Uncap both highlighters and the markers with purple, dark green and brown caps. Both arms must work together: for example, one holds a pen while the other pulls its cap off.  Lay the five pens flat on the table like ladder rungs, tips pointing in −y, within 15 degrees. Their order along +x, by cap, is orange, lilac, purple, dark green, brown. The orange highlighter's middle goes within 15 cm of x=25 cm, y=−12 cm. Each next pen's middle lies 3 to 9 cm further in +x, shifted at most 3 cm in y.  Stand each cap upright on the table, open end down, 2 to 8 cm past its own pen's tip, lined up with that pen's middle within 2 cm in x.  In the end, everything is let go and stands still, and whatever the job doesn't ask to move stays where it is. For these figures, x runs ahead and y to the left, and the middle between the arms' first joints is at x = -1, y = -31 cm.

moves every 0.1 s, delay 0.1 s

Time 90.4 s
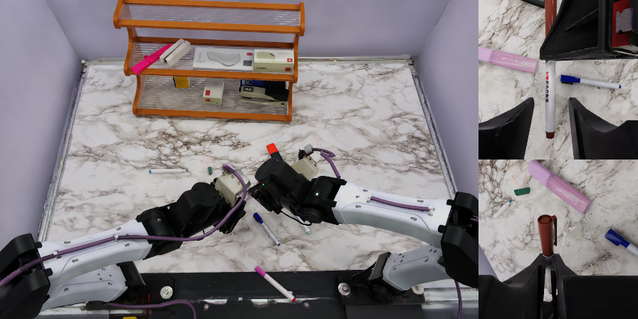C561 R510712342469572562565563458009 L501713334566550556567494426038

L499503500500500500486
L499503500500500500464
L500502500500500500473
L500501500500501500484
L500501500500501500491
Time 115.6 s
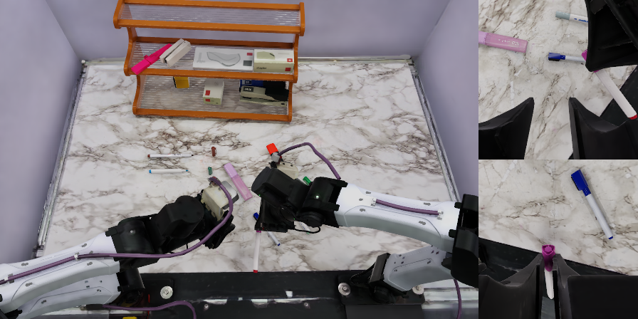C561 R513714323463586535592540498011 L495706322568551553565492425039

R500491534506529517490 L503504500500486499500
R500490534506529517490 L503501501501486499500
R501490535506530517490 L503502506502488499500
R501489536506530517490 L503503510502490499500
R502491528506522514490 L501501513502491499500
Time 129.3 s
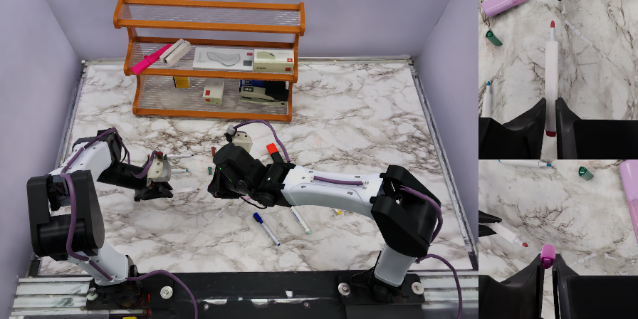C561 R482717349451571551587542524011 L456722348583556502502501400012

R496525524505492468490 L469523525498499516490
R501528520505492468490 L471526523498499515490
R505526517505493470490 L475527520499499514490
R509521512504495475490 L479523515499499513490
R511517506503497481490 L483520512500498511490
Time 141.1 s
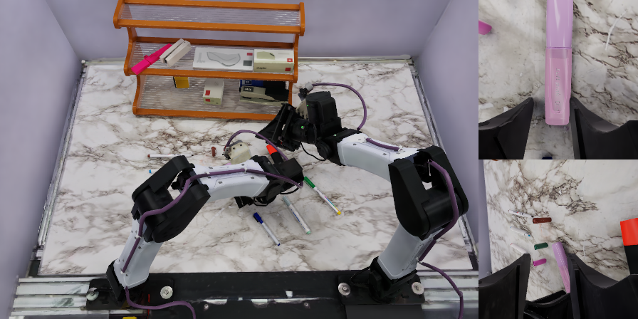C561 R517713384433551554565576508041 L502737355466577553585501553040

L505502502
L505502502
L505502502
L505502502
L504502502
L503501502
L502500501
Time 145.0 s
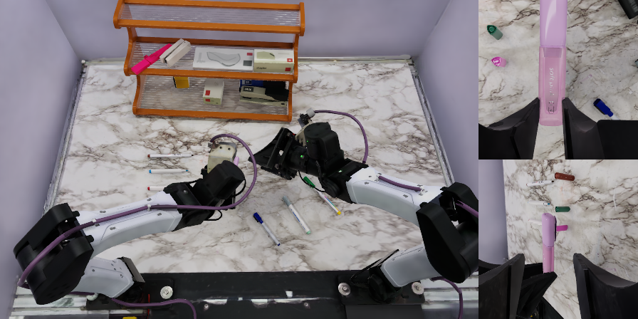C561 R512707359430545555557582506053 L491720346532568566594486470024

R496499469499502505500 L497486489512533492490
R496498469499503505500 L498486489512534492490
R496498469499503505500 L498487487512535492490
R496499469499503505500 L497488486513535492490
R497500470498503505500 L497488484513536492490
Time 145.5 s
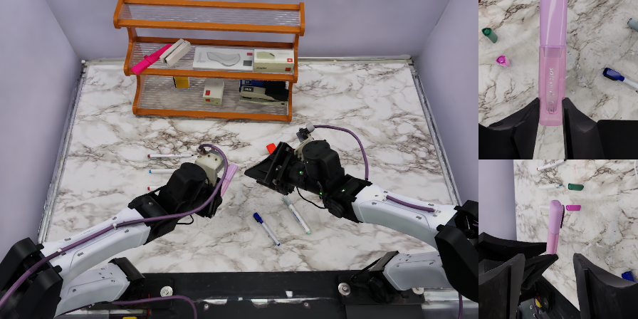C561 R509704347428541555552585505053 L484720341554562557579484441024

R498501471498503505500 L498488482513536492490
R498501472498504504500 L498488481513537492490
R498502472498504504500 L496490478513538493490
R497502472498504504500 L494494475512538494490
R498506472498504504500 L494496473512538494490
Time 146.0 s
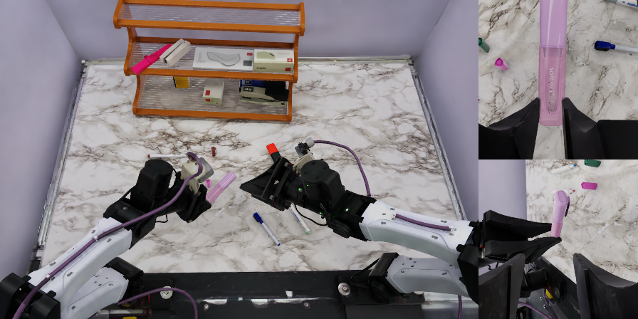C561 R506701338426537556548588505053 L479718339572555543558487420024

R498507473497504503500 L494497471511539494490
R496508475498504503500 L493496470511539493490
R493507478498505504500 L493495470511539493490
R490512485498505503500 L493490472512539491490
R488515492498505503500 L494488472512539490490
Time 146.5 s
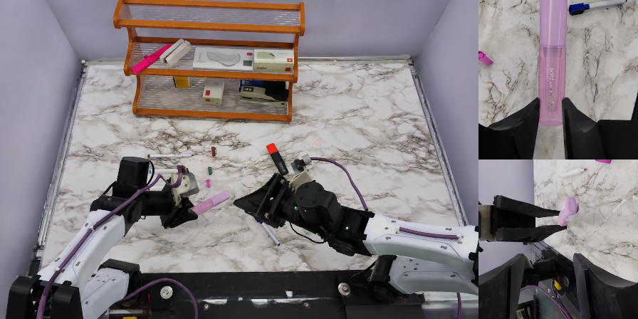C561 R502701327424535555544590503053 L472720332583553517525492404024

R485519499498505502500 L499488476510530489490
R483518500499504502500 L504488480508520489490
R484512499500503502500 L508486484507512489490
R485505500501502504500 L508486491506507490490
R486499501501502504500 L507486496505504491490
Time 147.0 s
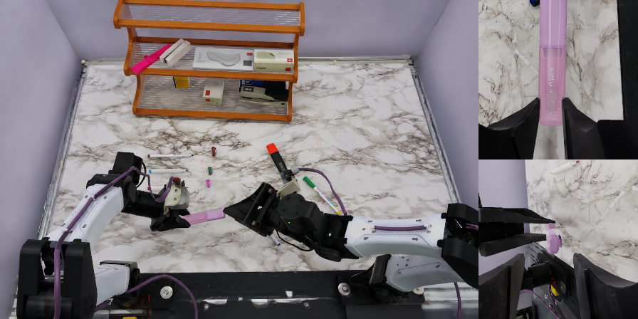C561 R496709327427538557546589499053 L470720326586550499501496400024

R486496501501501505500 L507487498504502492490
R486495500501501505500 L506488500503501493490
R488496499501501504500 L505490500502500494490
R489497498501501503500 L504493500500500496490
R489497498501501503500 L502497500
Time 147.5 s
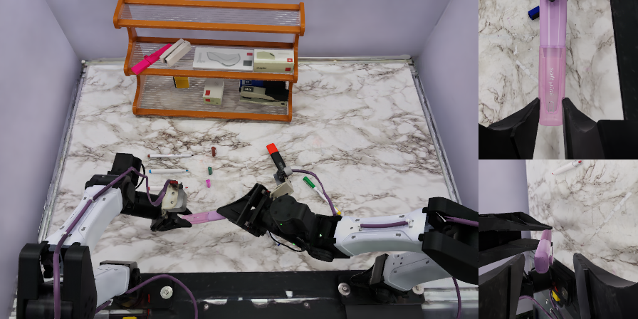C561 R493710328427537557545589499053 L472717326589545499499500400024

R490497499501501503500
R493498499501501503500
R495497499
R496496498
R497496498
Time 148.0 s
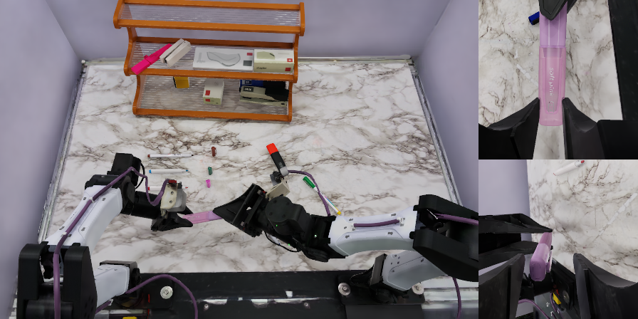C561 R491710328427536558544590500053 L472717326590543499499500400024

R497497498
R497497498
R498498498
hold
hold
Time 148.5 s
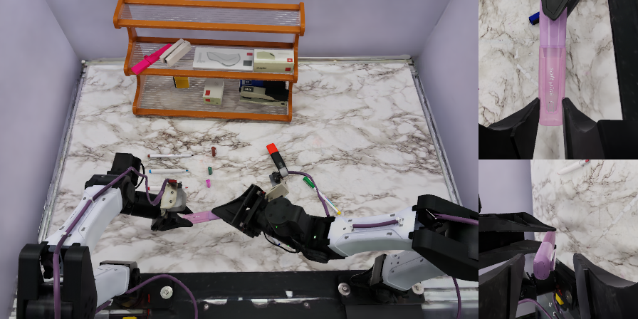C561 R490709327426534558542591500053 L472717326590543499499500400024

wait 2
R501502499
R501502499
R501502499
R501502499
R501502499
R501502499
R501502500500499499460
R501502500500499499460
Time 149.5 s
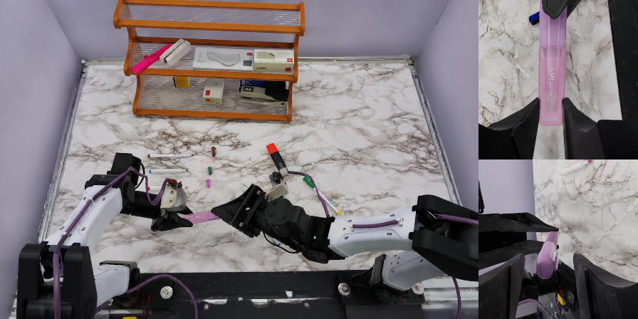C561 R490709327426534558542591500043 L472717326590543499499499400024

R501502500500500499460
R501502500499500500482
R501502500499500500482
R501502500500500500482
R508499500
R514495499
R525490499
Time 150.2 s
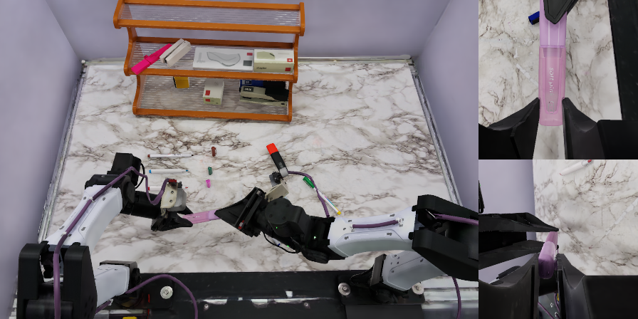C561 R490709327426534558542591500019 L472717326590543498499499400024

R533486499
R535487500 L496503503
R528492503 L491510505501497507490
R524495503 L488514505501497509490
R517497501 L494508502501498504490
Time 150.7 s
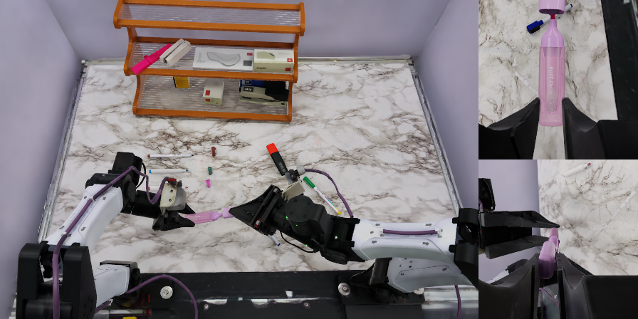C561 R499702327426531559539592500019 L473716326590543498498498400024

R518503499499499496490 L498504501
R517505499499498495490
R516506498499498495490 L502500498
R514507497499498495490 L502499498
R514508497500498495490 L502498498
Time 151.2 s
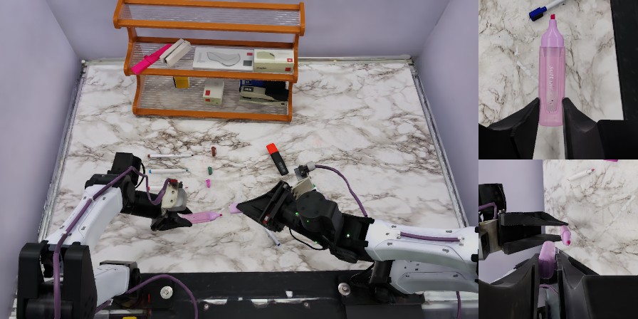C561 R503699327426531559539592499018 L472718326589545499499499400024

R514507497500498496490 L502497499
R512508498500498496490 L502497499
R509509498500498496490 L502496499
R506509498500498496490 L502496499
R505510498500498496490 L502497499
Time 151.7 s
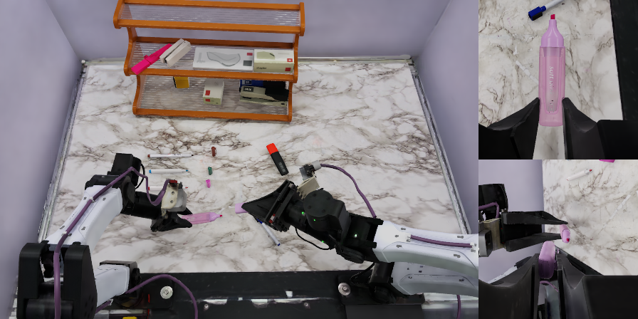C561 R506699327426532559539592500018 L472717326590544499500500400024

R505509498500499496490 L501498499
R505508499500499496490
R504507499500499497490
R503504499
R501502499
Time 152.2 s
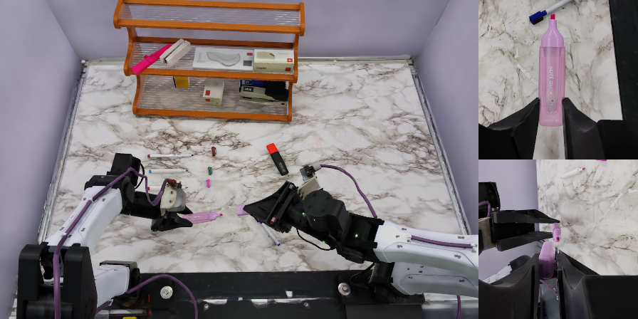C561 R507701327426535558542591500018 L472717326590543500500500400024

hold
hold
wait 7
R492504505502498493490 L494502504500500503490
R485509509503496485490 L488504507500500505490
R477513513504494478490 L481506512500500508490
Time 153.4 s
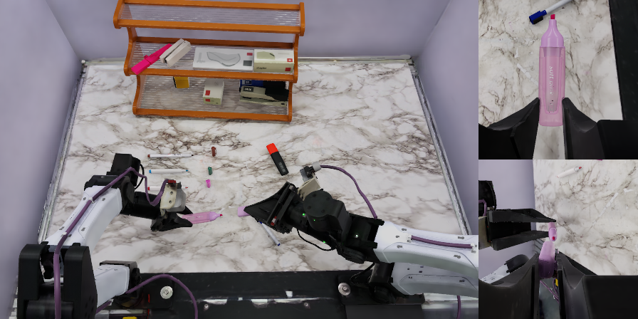C561 R506703327427538557547588501018 L471718326590543499500498400024

R472509515506492476490 L476506517501500510490
R474510514506491475490 L472508518502501512490
R476512514507491474490 L470510516502501513490
R477516514506491472490 L469511514502502514490
R478518513506491471490 L469511513502502515490
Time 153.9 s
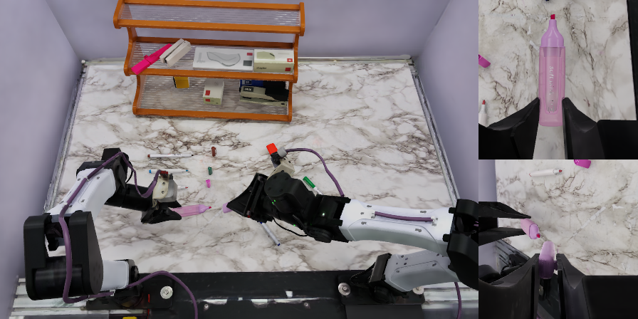C561 R495708333436556553570571511018 L462720333586550502503498400024

R479519512506491470490 L469511514501502515490
R480519511507491469490 L469512514501502515490
R482521511507491469490 L469514514500502515490
R484522511507492468490 L468516513500502515490
R487524511507492468490 L470518513500502515490
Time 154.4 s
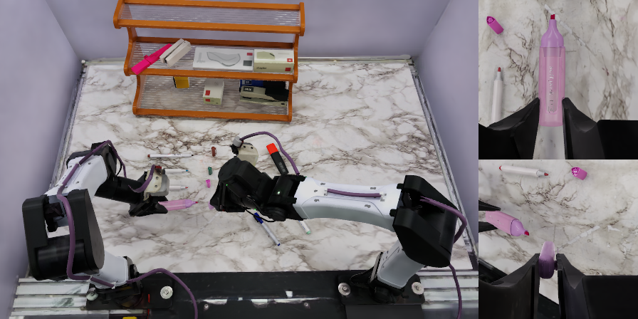C561 R484715339450571550587544523018 L453724338580561503504499400024

R489525510508492468490 L471520512500502515490
R492527508508492467490 L476522511500502515490
R496526507507492469490 L479522511501501514490
R501520505506494475490 L483517510502501512490
R507517503505496481490 L487515508502500510490
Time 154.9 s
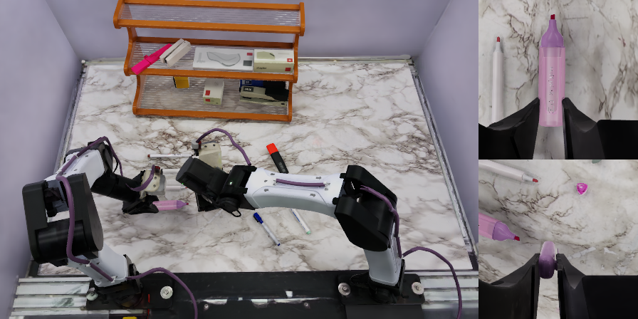C561 R477725342470581550593514534018 L447731341573569502503499400024

R509513501505498487490 L491515504500500508490
R505511501504499490490 L493515501499500507490
R501510501504499493490 L494515499498500506490
R500508501504500494490 L495512499498500505490
R499507501504500496490 L495511499498500505490
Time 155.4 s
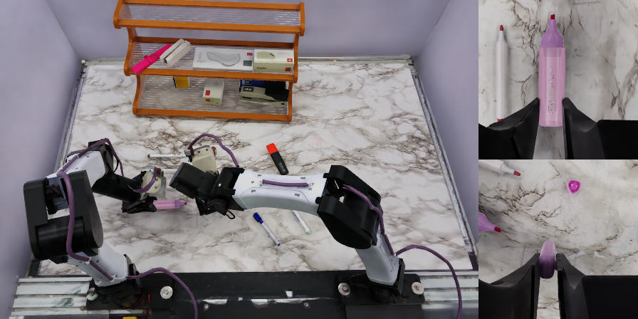C561 R479730342477583550593504537018 L445734342570571503503501400024

R499506501504500497490 L496511499498500505490
R498507501504500497490 L496511498497500505490
R498510501503500497490 L496512498497500504490
R499510500503500497490 L496510498497500504490
R500508500503500497490 L496508498498500504490
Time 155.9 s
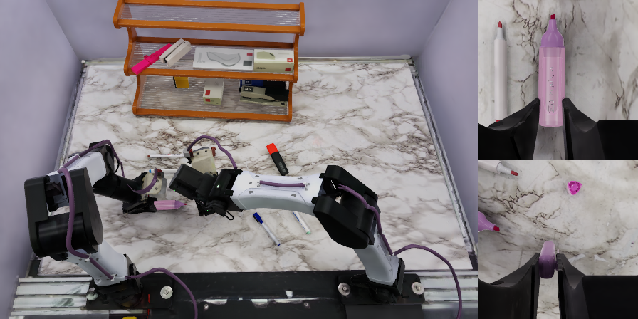C561 R479732343477583550593503537018 L445736342570571503503501400024

R500504500503500498490 L496506498498500504490
R501504499503500498490 L496505498498500504490
R501504499503500497490 L496505498498500504490
R502504499503501497490 L497505498498500504490
R502504499502501497490 L497504498498500504490
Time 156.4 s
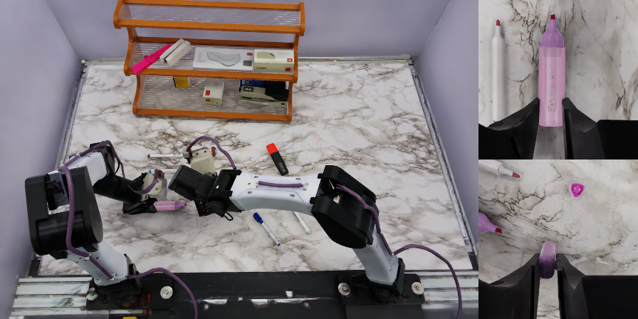C561 R478732343477583552593503537018 L445736342569572503503501400024

R503504499501501497490 L498504498498500503490
R503503500 L498502499
R502501501
hold
hold
